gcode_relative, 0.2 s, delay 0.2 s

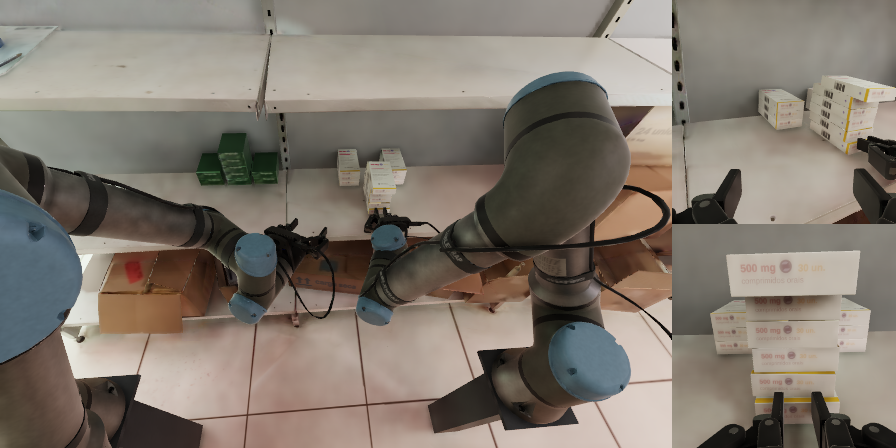R 520 -224 25, 98 0 -19, 0 -100 0, 25. L 422 1 91, 87 -47 -18, -46 -89 9, 87. Camera -111 -4 748, 63 -8 -77, -7 -100 4

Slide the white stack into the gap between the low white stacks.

T1 G91 G1 X11.0 Y-0.3 Z0.0 A0.0 B0.0 C0.0 S25.5
T2 G91 G1 X0.0 Y0.0 Z0.0 A0.0 B0.0 C0.0 S87.6
